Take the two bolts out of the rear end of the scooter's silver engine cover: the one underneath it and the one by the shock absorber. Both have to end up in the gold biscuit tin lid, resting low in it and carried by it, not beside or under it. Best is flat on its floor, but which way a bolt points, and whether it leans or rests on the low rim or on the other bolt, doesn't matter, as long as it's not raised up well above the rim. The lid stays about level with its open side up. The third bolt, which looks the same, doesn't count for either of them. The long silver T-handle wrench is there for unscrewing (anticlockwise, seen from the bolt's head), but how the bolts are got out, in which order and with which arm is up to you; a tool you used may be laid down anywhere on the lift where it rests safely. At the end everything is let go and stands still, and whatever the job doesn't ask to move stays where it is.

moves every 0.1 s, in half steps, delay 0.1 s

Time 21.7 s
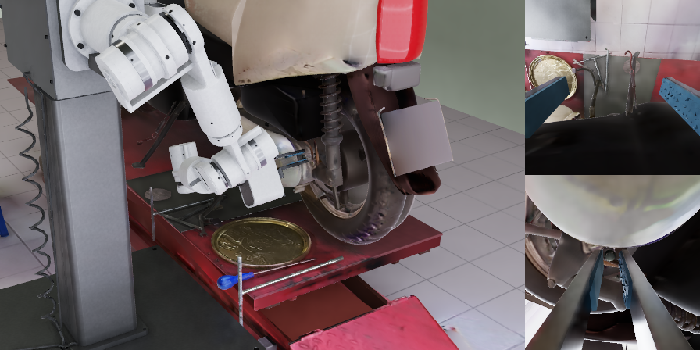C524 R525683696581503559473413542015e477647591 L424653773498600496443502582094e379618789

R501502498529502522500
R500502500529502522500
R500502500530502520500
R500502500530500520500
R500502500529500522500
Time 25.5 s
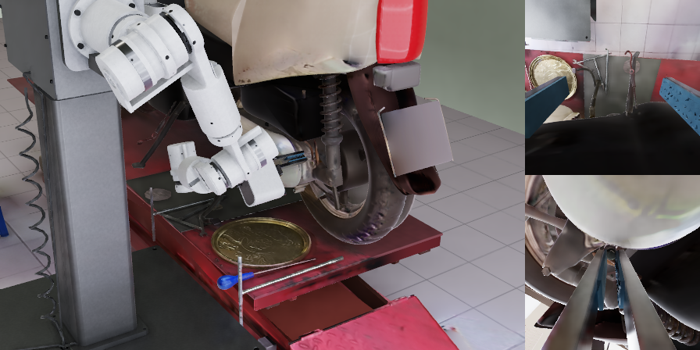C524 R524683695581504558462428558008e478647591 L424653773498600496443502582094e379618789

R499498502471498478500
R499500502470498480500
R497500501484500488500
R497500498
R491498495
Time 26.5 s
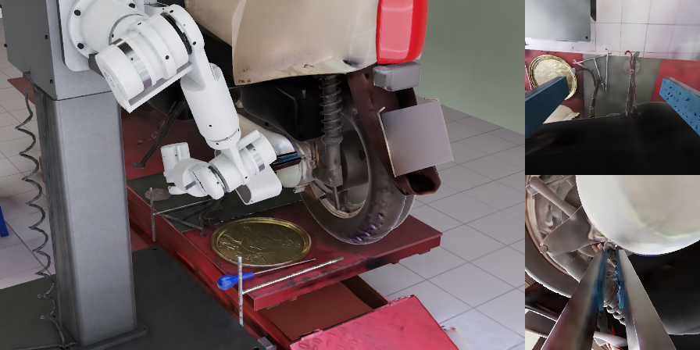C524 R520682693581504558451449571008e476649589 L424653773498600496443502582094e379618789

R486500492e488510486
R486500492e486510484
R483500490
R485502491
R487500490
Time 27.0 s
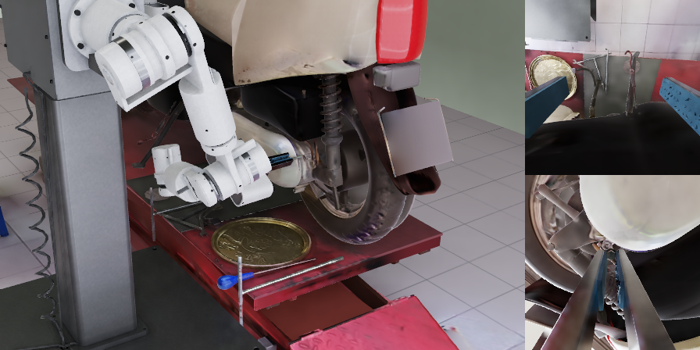C524 R515682690581504559451449570008e474651586 L424653773498600496443502582094e379618789

R489500487502504501500
R492500486
R493500489
R495500490500504500500
R498502487
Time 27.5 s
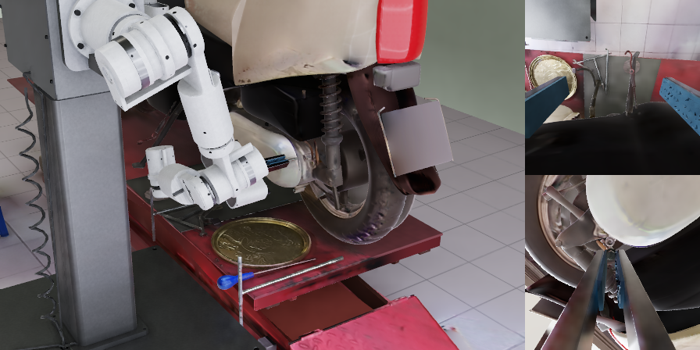C524 R513682687582503557453448571008e472652585 L424653773498600496443502582094e379618789

R500500488502502501500
R499500490502502501500
R499500490502504501500e486506492
R498500492e486506492
R499500495
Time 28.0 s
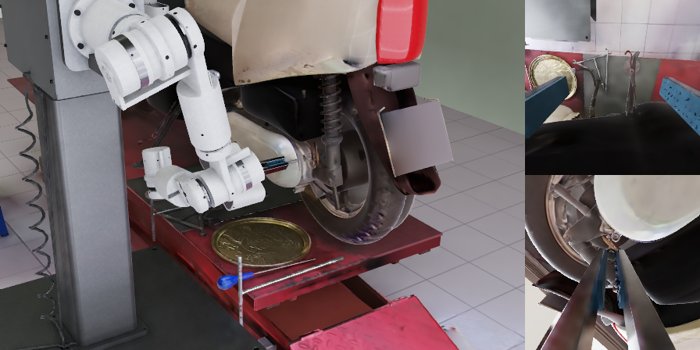C524 R513682684584503555455447572008e470653583 L424653773498600496443502582094e379618789

R501500494
R503500495
R503500495500502500500
R501500494
R500500496
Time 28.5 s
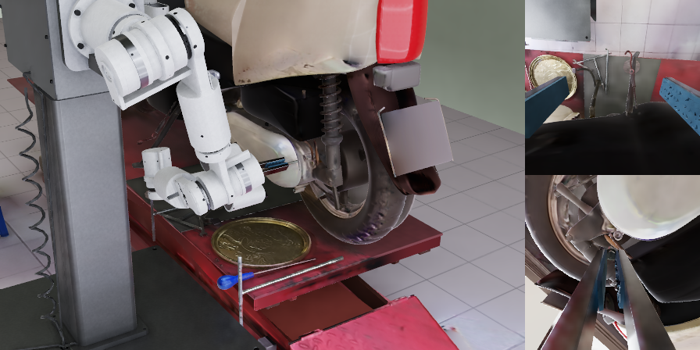C524 R513682683584503554455447572008e470654582 L424653773498600496443502582094e379618789

R502500497500502500500
R503500495
R500500496
R500502496502502501500
R503500495e490504494
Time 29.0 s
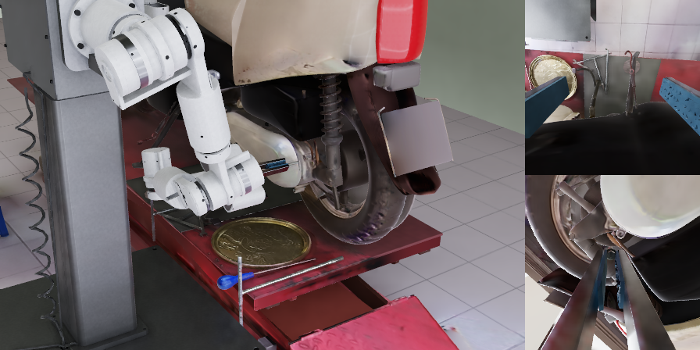C524 R513682682585503553457447573008e470654582 L424653773498600496443502582094e379618789

R503500495e492506490
R500500496
R500500496
R502500497
hold
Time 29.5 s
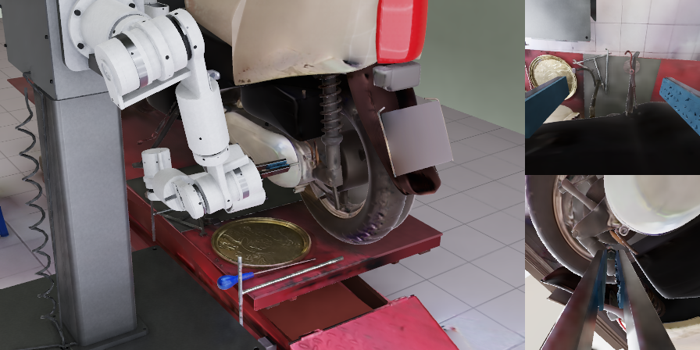C524 R514682681585503552457446573008e469655581 L424653773498600496443502582094e379618789

hold
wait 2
R499506502497502501500e498500503
R501520505490500501500e497498505
R506540513480496502500e502498504
R507560519470492503500e503498507
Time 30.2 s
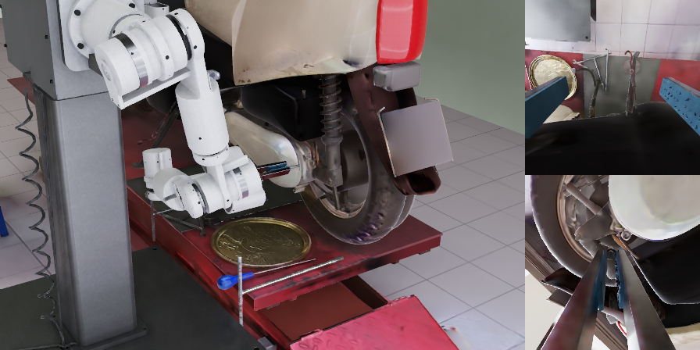C524 R514685681585506552457450575008e468654581 L424653773498600496443502582094e379618789

R505576522464490506500e504496509
R503588523460488508500e503494514
R499598521457486509500e505494515
R494602522456482511500e504492516
R487604522456478511500e507492516
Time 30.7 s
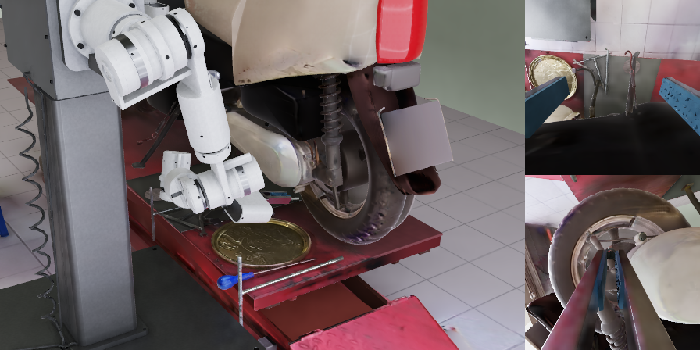C524 R514709686578532555450478584008e469653584 L424653773498600496443502582094e379618789

R480600521459474513500e507492516
R471592520465472516500e508492514
R467582520472472516500e507492516
R465570523477474514500e505490519
R464556525482474515500e505490519
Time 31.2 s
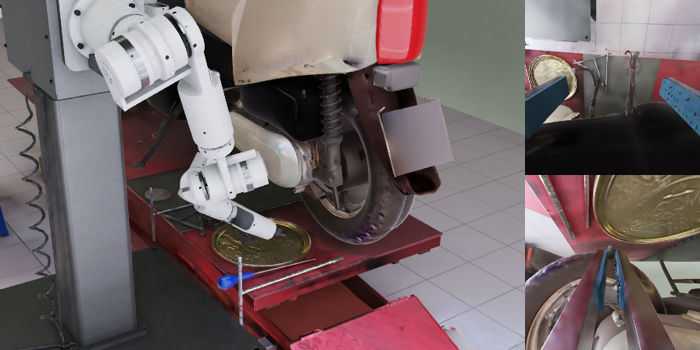C524 R507734692558559556431498572008e471651588 L424653773498600496443502582094e379618789

R462540528487474513500e505492515
R466530529493478512500e505492515
R472520527497480510500e504492512
R476508528500484507500e505494510
R482504522501488505500e505494508
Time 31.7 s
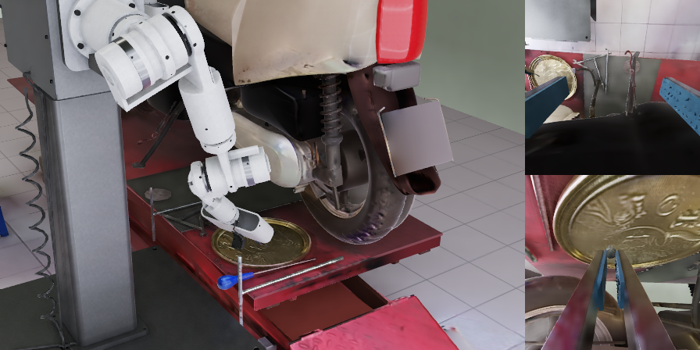C524 R498743699538569561417497556008e472649592 L424653773498600496443502582094e379618789

R488500516502490504500e504496505
R495500509e502498501
Re499500502
hold
hold
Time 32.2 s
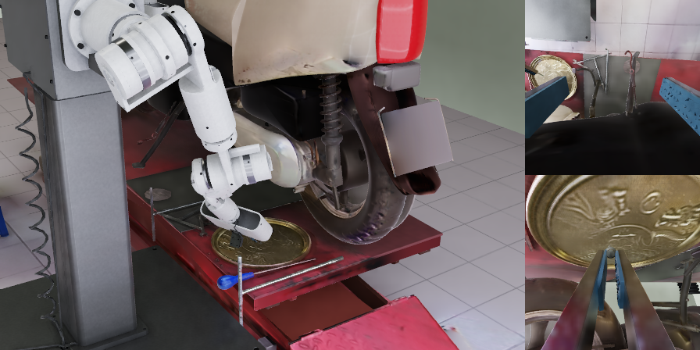C524 R496743702533569564414494551008e472648594 L424653773498600496443502582094e379618789

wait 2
R502504501e500498504
R505510503501502498500e495492516
R508516502e492484528
R502518504e490480536
R498520503e487478537
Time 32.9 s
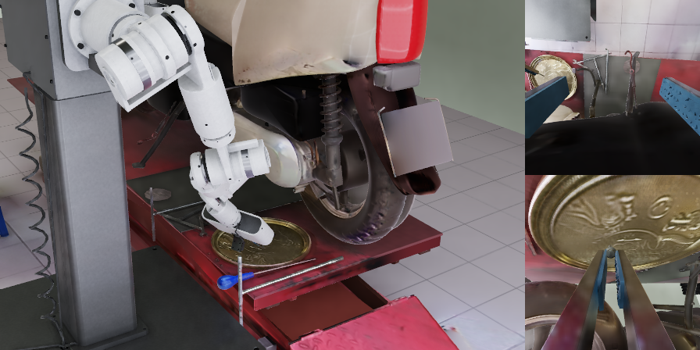C524 R498746702535569563415494553008e471646598 L424653773498600496443502582094e379618789

R492518502500496500500e486480534
R488512500e495486520
R496504500e500494507
hold
hold
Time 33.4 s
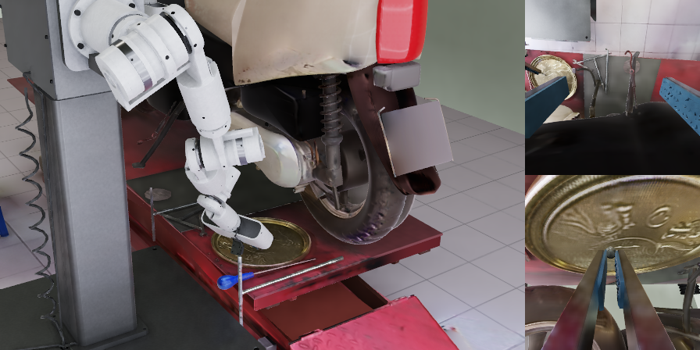C524 R497748702534569564414494551008e469642604 L424653773498600496443502582094e379618789

hold
hold
R498500499500500500510
R498500499500500500510
R500500500500500500506
hold
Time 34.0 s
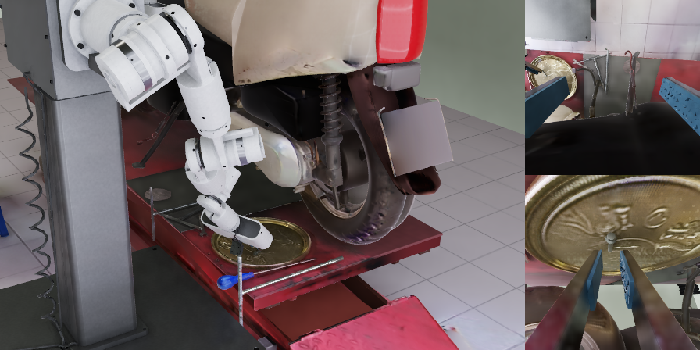C524 R496748702533569564414494551017e469642603 L424653773498600496443502582094e379618789

hold
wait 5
R503500499e503500499
R508498495500504500500e502502497
R514494492503510499500e497506493
R521488492507516497500e489508491
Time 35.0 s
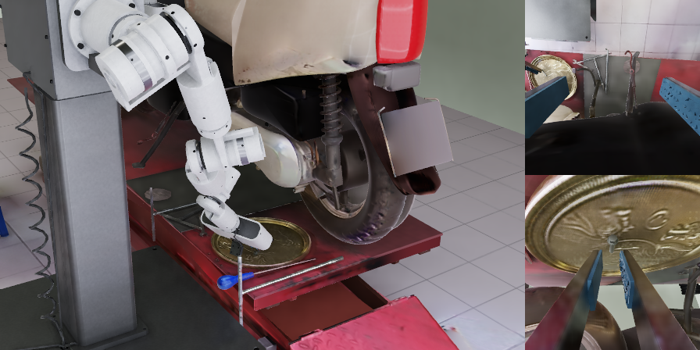C524 R497748702535568564416493554017e469643602 L424653773498600496443502582094e379618789

R527482493510518495500e485510491
R532472494513520494500e485512486
R535460496519522493500e487514483
R536450498523524493500e484514483
R531440503526522492500e484514483
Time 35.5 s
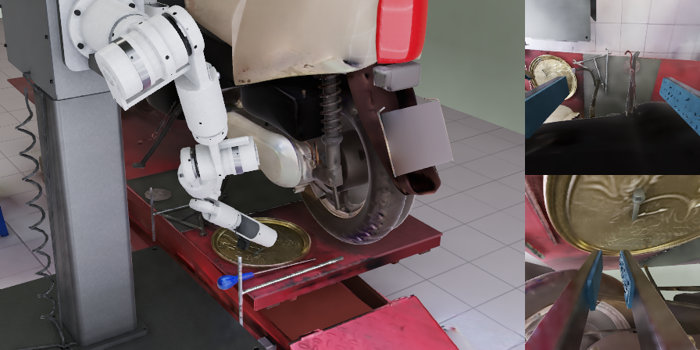C524 R506740701550558564427489567017e466646599 L424653773498600496443502582094e379618789

R530430504530522493500e485514482
R526424504533520492500e487512483
R519424504534516495500e488512481
R514428504531512495500e490512482
R511438502526510495500e491508488
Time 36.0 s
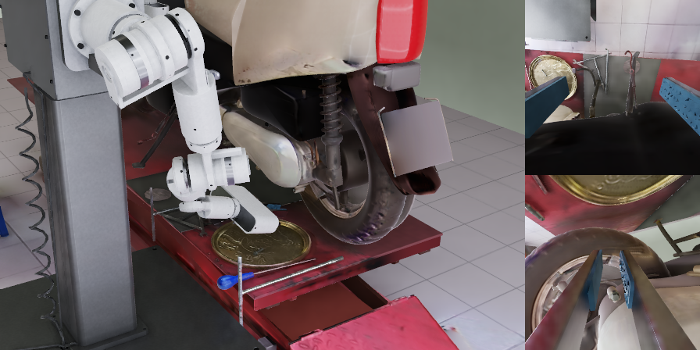C524 R513719702566533567440469574017e462649595 L424653773498600496443502582094e379618789

R503452502521506496500e494506491
R502470501513502498500e495504492
R500488500e499502495
hold
hold
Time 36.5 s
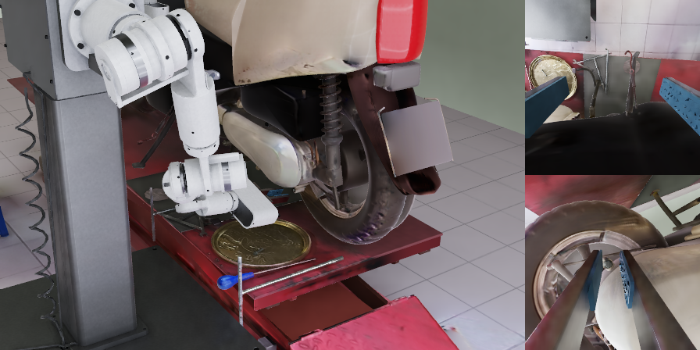C524 R513712702568525569441463572017e461650593 L424653773498600496443502582094e379618789

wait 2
R503500502
R506500501
R506498501502502501500
R505498503
R505500503
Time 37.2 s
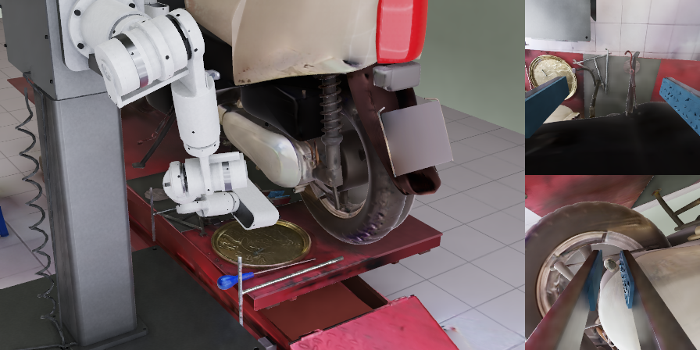C524 R514713702568525568442462572017e461650593 L424653773498600496443502582094e379618789

R505498503
hold
R502500501502500501500
R503500502
R505498503
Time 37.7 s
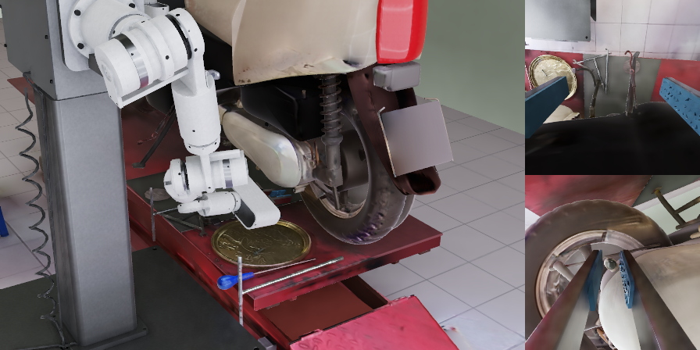C524 R515712702569525568442461572017e462649594 L424653773498600496443502582094e379618789

R503498502502500501500
R504498500
R504500500
R505500503502500501500
R503498502
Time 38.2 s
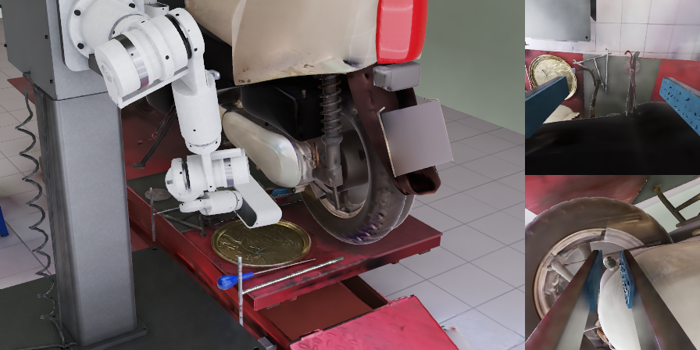C524 R516712703569524569443460572017e462649595 L424653773498600496443502582094e379618789

hold
Re495496509
Re495494509
Re497494510
Re497494510
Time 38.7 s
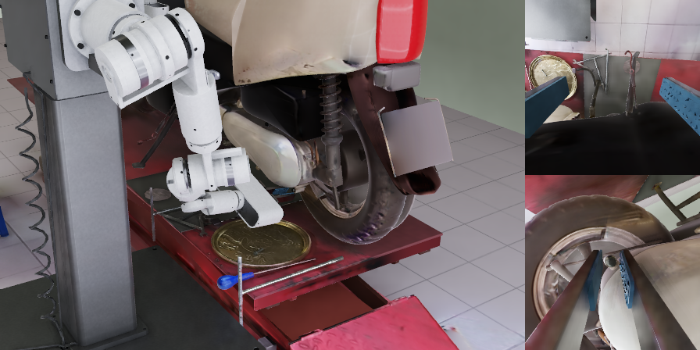C524 R517711703569524569443459571017e463649595 L424653773498600496443502582094e379618789

R501500503e497492512
R502500504e497490517
R504500505
R504500505e497490517
R502500504
R502500504
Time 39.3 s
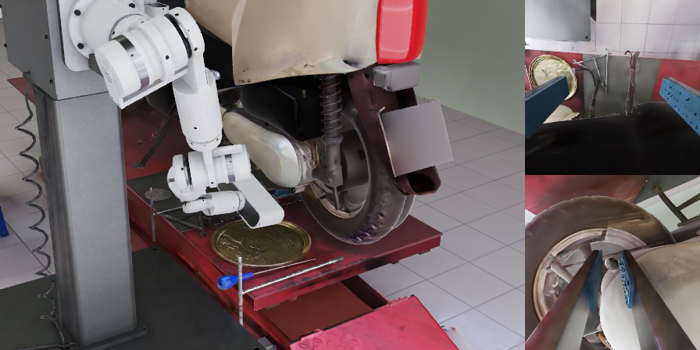C524 R517712704568524569443460571017e463648597 L424653773498600496443502582094e379618789

R503500502
R505500503
R504500505e496488519
R502498504e494490517
hold
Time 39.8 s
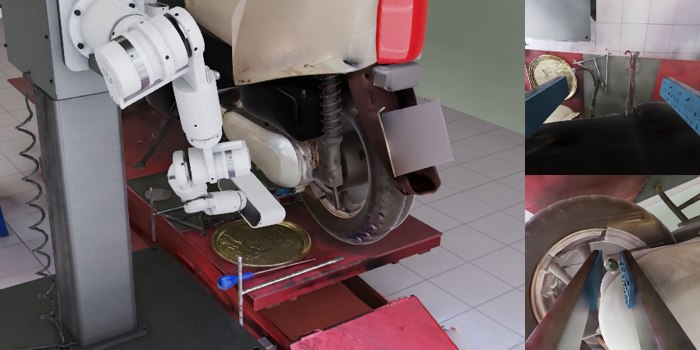C524 R518712705568524569443460571017e463647599 L424653773498600496443502582094e379618789

Re494494510
Re494492513
Re494492513
Re493494512
R498498499e498498503
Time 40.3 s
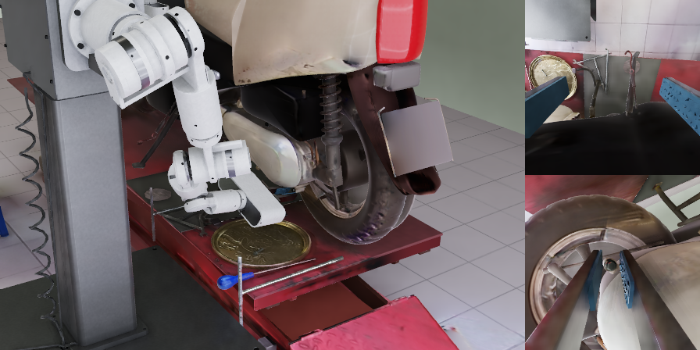C524 R518712705568524569443459571017e463647599 L424653773498600496443502582094e379618789

R499496497e499504495
R500498500e496500502
R502500501e494492513
R502500504
Re496492514
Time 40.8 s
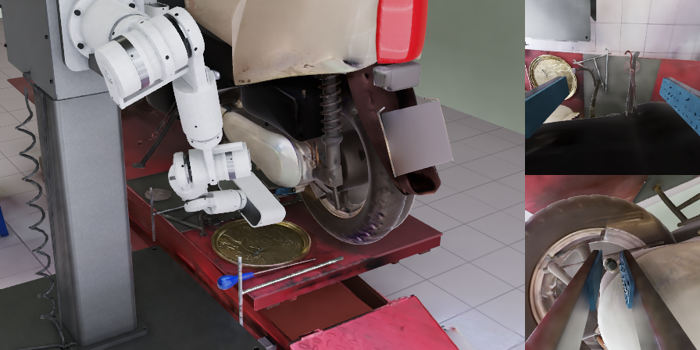C524 R518712705568525569443459571017e463647598 L424653773498600496443502582094e379618789

hold
hold
hold
R501500498500502500489
R501500498501500498489
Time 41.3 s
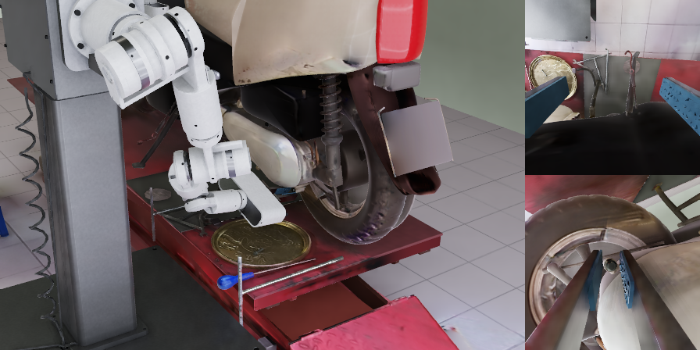C524 R518712705568525569443460571014e463647599 L424653773498600496443502582094e379618789

hold
hold
hold
hold
hold
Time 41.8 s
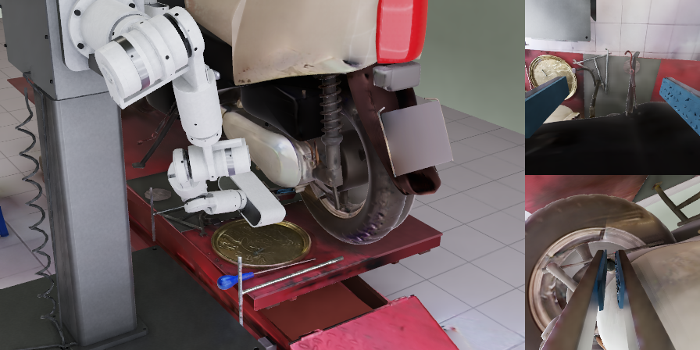C524 R518712705568524569443459571008e463646600 L424653773498600496443502582094e379618789

hold
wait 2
R500500500491500495500
R500500500481500489500
R501500498479500488500
R501500498479498488500
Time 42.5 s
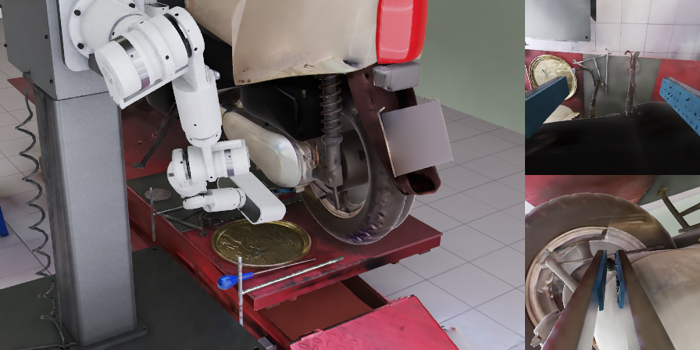C524 R518712705570526567440469574008e462646600 L424653773498600496443502582094e379618789

R501502498479498488500
R501502498481498489500
R500500500481498489500
R501500498478498489500
R501500498478498489500
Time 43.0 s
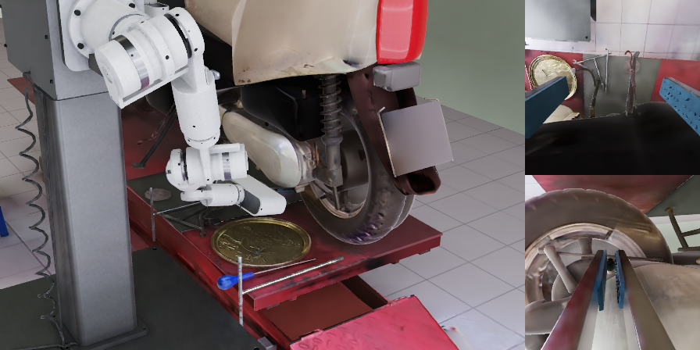C524 R519712705571530563436492576008e461647599 L424653773498600496443502582094e379618789

R501500498482498491500
R500500500480496490500
R501500498478496489500
R501500498477492484500
R501500498475488480500
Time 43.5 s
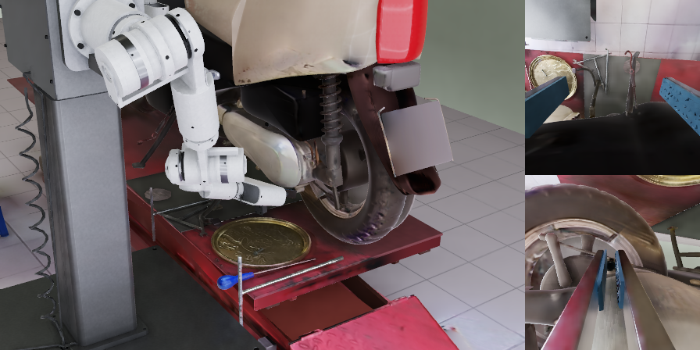C524 R519712704573535559433517572008e461647599 L424653773498600496443502582094e379618789

R501500498471488478500
R501500498473488479500
R501498498473486479500
R503498499474486477500
R503500499487494487500
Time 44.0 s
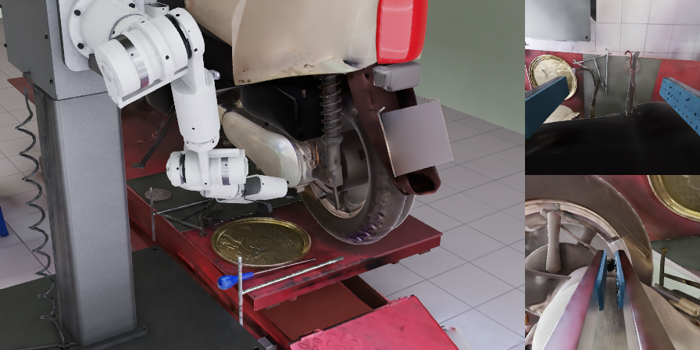C524 R519712704572535559432547555008e461647598 L424653773498600496443502582094e379618789

hold
R499498502500500500508
R500500500500500500508
R500500500500500500505
hold
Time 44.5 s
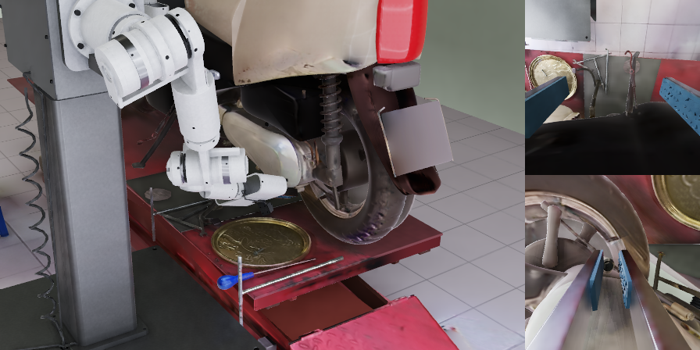C524 R519712704572535559432550554015e461647598 L424653773498600496443502582094e379618789

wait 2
R497500501511502509500
R497500501524506519500
R500502500530508520500
R499502502530506520500
R497500501528506519500
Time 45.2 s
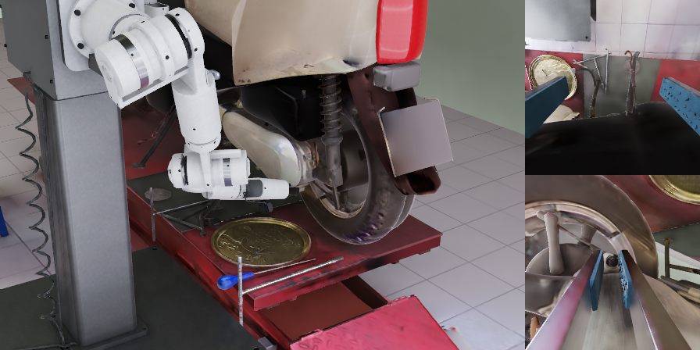C524 R520711704572533562430530565015e462648597 L424653773498600496443502582094e379618789

R498500499527506521500
R497500501527506521500
R499502502530508520500
R499500502528506519500
R496498502526506518500
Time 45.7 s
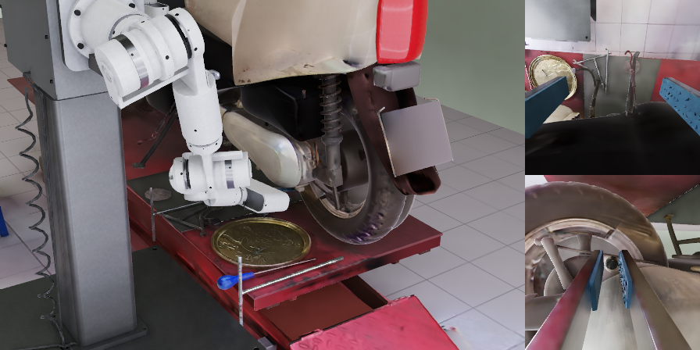C524 R519712704569530566433494574015e463649595 L424653773498600496443502582094e379618789

R497500501528508519500
R499500502528506519500
R498498503528506519500
R498498503528506519500
R500498504514504511500
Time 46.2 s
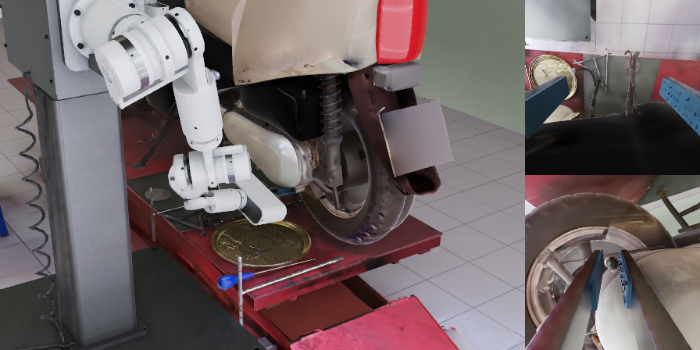C524 R519712704569525568441464572015e463648597 L424653773498600496443502582094e379618789

R502498504
hold
hold
hold
hold
R500500500500500500491
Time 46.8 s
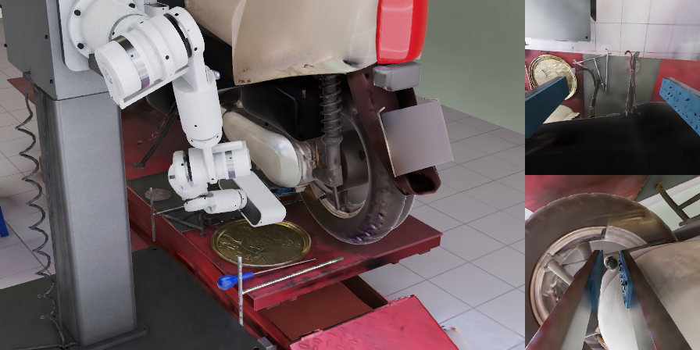C524 R519711705569524568443460572015e463647598 L424653773498600496443502582094e379618789

R500500500500500500491
hold
hold
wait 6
R500500500492498493500
R500502500484498488500
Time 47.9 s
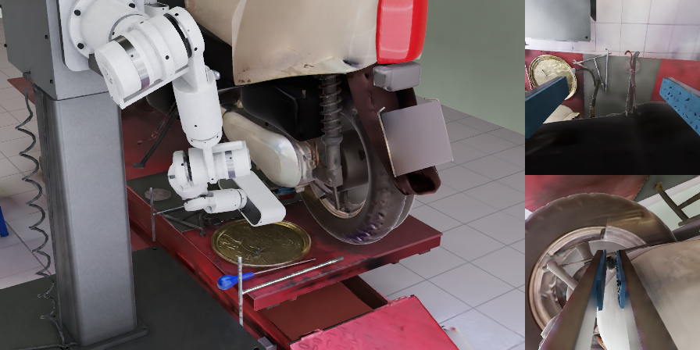C524 R519711705569524568442461572009e463647598 L424653773498600496443502582094e379618789

R501502498479498488500
R501500498479498488500
R501500498479498488500
R500500500479498488500
R498500499481498489500
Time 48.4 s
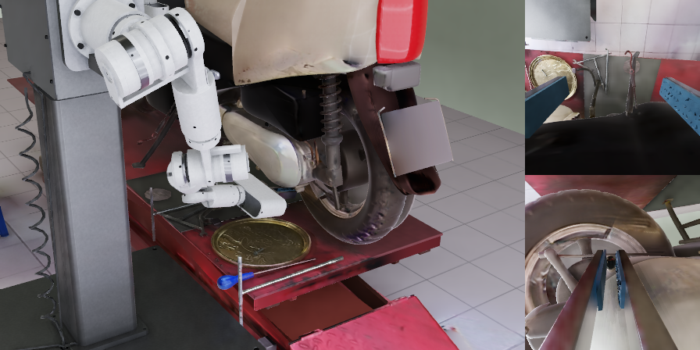C524 R519711705571528565437483576009e462647598 L424653773498600496443502582094e379618789

R498500499479498488500
R501500498478498489500
R501500498480498490500
R498500499480496490500
R498500499478496489500
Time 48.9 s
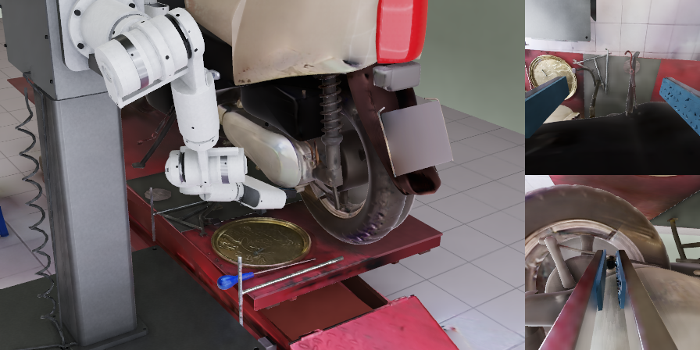C524 R519711704572533561435505575009e461647599 L424653773498600496443502582094e379618789

R501500498476494485500
R499500497475488480500
R498500499474486477500
R499500497473488479500
R501498498473488479500
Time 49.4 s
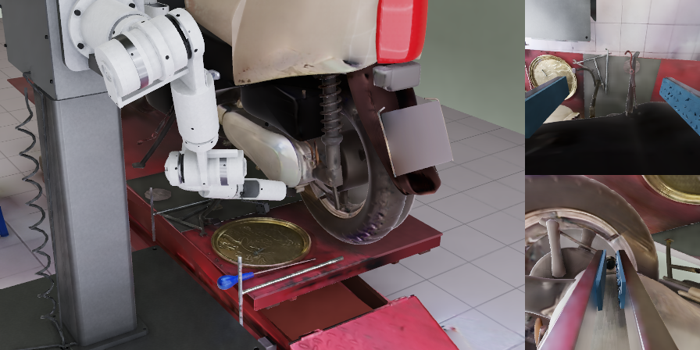C524 R519711704573535559432533565009e460648598 L424653773498600496443502582094e379618789

R501500498473488479500
R499500497485492486500
R497500498
R495500497
R497500498
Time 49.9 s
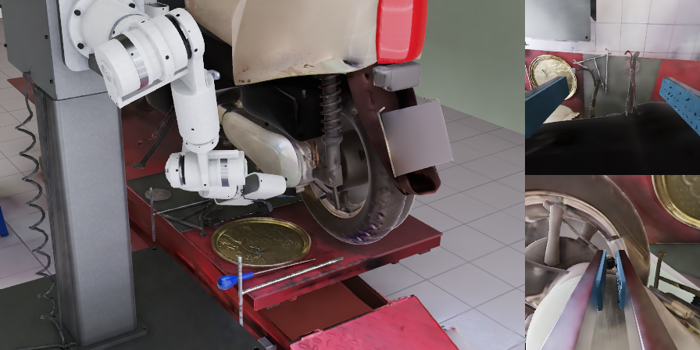C524 R519711703573535559432550554009e461648597 L424653773498600496443502582094e379618789

hold
hold
R500500500500500500508
R500500500500500500508
hold
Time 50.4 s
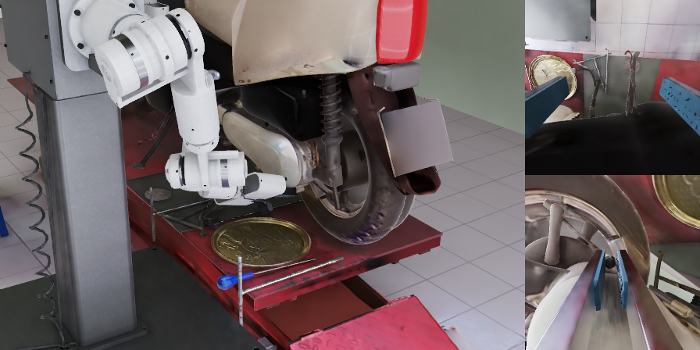C524 R518711703573535559432550554014e461648597 L424653773498600496443502582094e379618789

hold
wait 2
R500500500511504509500
R501500503524508519500
R502500504528510519500
R501500503526510518500
